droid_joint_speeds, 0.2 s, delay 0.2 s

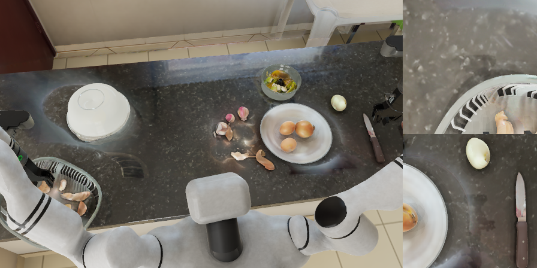R joints 65 21 -142 -45 -64 -111 171, 273 -478 163, 0 -1 -100, -12 -99 1, 20. L joints 83 23 42 70 24 70 -145, 270 471 38, -1 0 -100, -14 -99 1, 41. Camera -137 69 883, 52 -7 -85, -13 -99 0

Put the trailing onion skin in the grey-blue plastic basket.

[0.00, 0.00, 0.00, 0.00, 0.00, 0.00, 0.00, 0.68, -0.50, -0.10, -0.10, 0.25, 0.21, 0.22, -0.13, 0.31]
